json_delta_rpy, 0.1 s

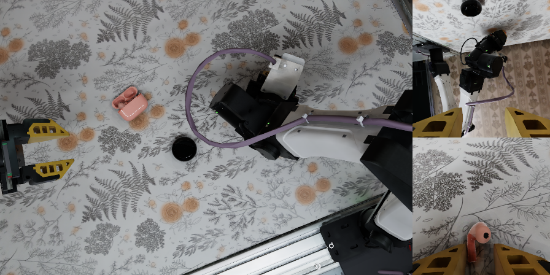R 334 -243 13, 61 -54 -58, -66 -75 0, 22. L 298 150 197, -9 -88 -47, 98 -16 11, 34. Camera 133 -6 762, 18 -8 -98, -36 -93 1

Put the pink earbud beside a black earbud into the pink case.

{"right": {"rotation": {"roll": 0.0, "pitch": -0.2, "yaw": 0.1}, "grip": 0.23}}
